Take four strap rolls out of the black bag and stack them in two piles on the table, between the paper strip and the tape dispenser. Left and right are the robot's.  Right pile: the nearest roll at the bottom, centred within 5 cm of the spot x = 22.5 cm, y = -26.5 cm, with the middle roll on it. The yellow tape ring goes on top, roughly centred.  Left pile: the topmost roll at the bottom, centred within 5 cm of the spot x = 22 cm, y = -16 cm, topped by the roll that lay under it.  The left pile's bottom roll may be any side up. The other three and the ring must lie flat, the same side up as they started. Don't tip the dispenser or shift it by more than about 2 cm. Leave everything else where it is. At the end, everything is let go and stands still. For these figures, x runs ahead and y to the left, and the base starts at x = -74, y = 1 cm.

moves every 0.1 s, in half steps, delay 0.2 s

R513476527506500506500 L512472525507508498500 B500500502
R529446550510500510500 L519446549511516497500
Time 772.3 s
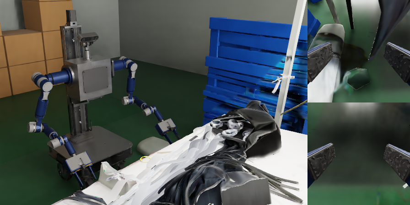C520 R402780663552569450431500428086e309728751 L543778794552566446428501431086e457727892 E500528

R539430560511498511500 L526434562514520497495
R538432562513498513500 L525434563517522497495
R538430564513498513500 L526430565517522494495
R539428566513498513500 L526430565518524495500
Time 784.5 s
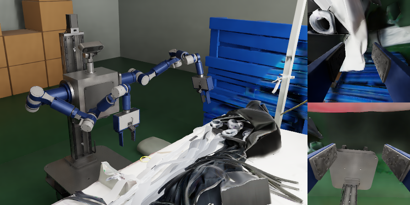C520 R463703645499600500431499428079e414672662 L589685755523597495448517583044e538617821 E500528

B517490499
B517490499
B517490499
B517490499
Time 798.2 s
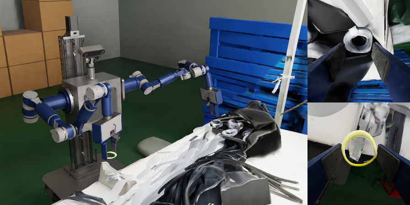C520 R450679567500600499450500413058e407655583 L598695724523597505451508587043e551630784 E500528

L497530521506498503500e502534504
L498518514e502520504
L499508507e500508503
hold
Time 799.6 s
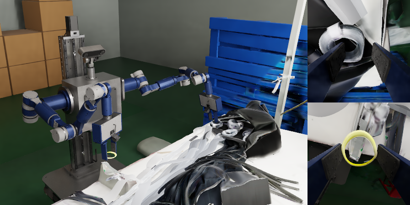C520 R450679567500600499450500413058e407655583 L598707729522597510444504582043e552640785 E500528

L506526503
L506520503
L501510501500498500460
L500502500500498500460
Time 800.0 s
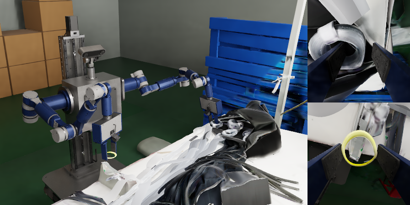C520 R450679567500600499450500413058e407655583 L599712730522597510444504582043e552642786 E500528

L500500500500500500479
L499500501500500500489
L499500501500500500489
L500500500500500500489
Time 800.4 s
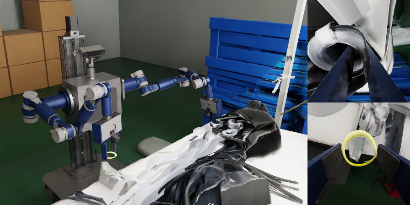C520 R450679567500600499450500413058e407655583 L599712730521597510444504582012e552642786 E500528

L498494490
L496488480
L496490480
L479476473
L461458462
L446440452
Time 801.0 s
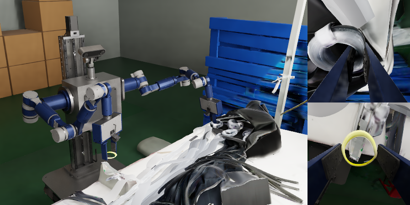C520 R450679567500600499450500413058e407655583 L598711727521597511443504582011e553640783 E500528

L438430450
L463456469
L490488491
hold
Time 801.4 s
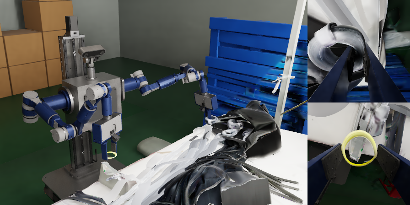C520 R450679567500600499450500413058e407655583 L587699717521597510443504582011e554633778 E500528

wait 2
L500498497e500498497
L501494484501504499490e502490486
L501488466503508500490e504480469
L500482449503514500490e506472452
L495478431504518498490e504464436
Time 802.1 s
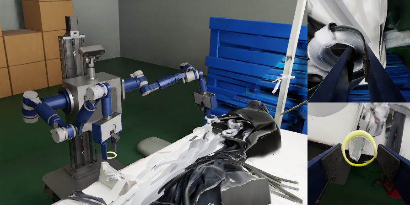C520 R450679567500600499450500413058e407655583 L587697715522597511444503583011e554630774 E500528

L488478414506520500490e501460418
L479480398506522500490e496458402
L468482383506526500490e489460390
L453484369506530500490e480464379
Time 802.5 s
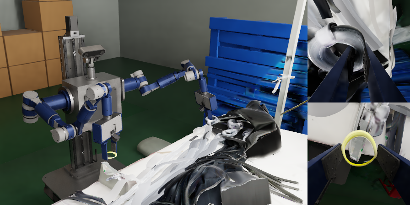C520 R450679567500600499451500413058e407655583 L585693699524597511456501590011e554623760 E500528

L436492359504532501490e468470371
L417500353504534504490e458478368
L397508348504536504490e445486364
L377518349503538506490e434494368
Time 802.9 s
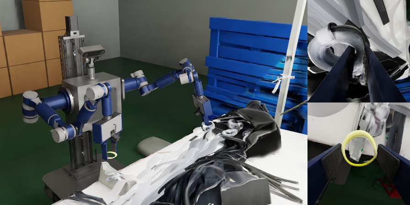C520 R450679567500600499451500413058e407655583 L575690671525596509476497597011e549616735 E500528

L361528356502540507490e424504375
L347534368500538508490e416512384
L335540381502538510490e409520394
L329544397501538511490e407526406
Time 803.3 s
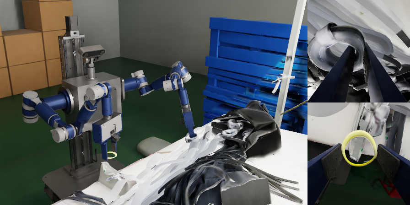C520 R450679567500600499450500413058e407655583 L548694640523597504504495600011e535615709 E500528

L328546413501534511490e408530420
L336542431501532511490e410532433
L346542450501528511490e418530448
L365536465502524510490e427526459
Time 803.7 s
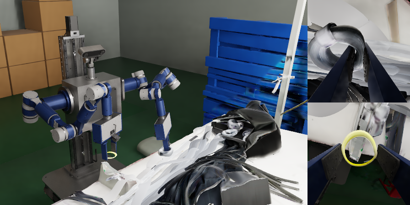C520 R450679567500600499450500413058e407655583 L514703619515599499530496595011e517620690 E500528

L388530475500520508490e439522469
L417522485500514506490e458516481
L453512493500508503490e475510489
L481504497e493504496
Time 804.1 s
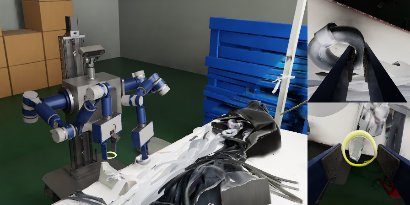C520 R450679567500600499450500413058e407655583 L488710612508600498545499589011e503625682 E500528

hold
hold
hold
hold
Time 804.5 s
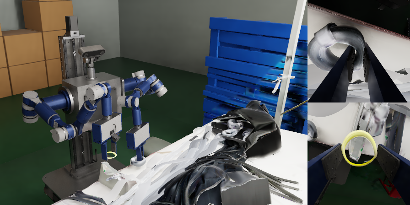C520 R450679567500600499450500413058e407655583 L483711611507600497547499588011e500627680 E500528

L500504500
L500506500
L500508500
L500508500
L500508500
L500508500
L500508500
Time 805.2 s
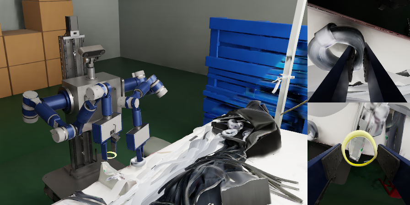C520 R450679567500600499450500413058e407655583 L483712611507600497548499588011e500627680 E500528

L500508500
L499504501
L499504501
L500506500
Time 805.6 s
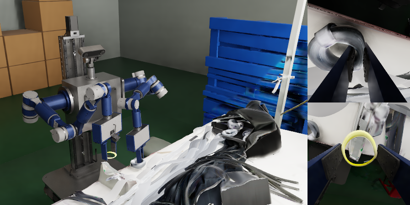C520 R450679567500600499450500413058e407655583 L483714611507600497548499588011e500628680 E500528

L500508500
L500508500
L500506500
L501506499
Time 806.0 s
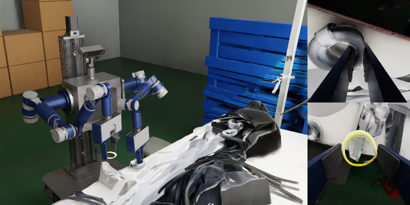C520 R450679567500600499450500413058e407655583 L483715611507600497548499588011e500628680 E500528

L500508500
L500500500
L500500500
hold
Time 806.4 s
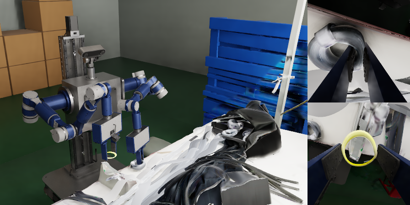C520 R450679567500600499450500413058e407655583 L483716611507600497548499588011e501629680 E500528

hold
L500500500500500500514
L500500500500500500514
L500502500500500500507
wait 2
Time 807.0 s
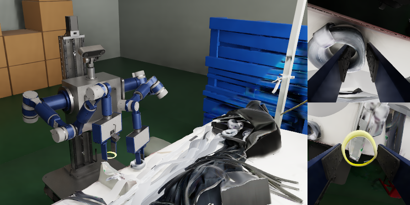C520 R450679567500600499450500413058e407655583 L483716611507600497548499588025e501629680 E500528

hold
L500502500
L500504500
L499474501
L496444502
L515430513500500500519
L534430528500500500519
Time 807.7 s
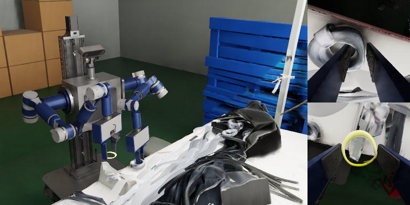C520 R450679567500600499450500413058e407655583 L483713612507600498548499588025e501627680 E500528

L524458519500500500506
L507488504
hold
hold
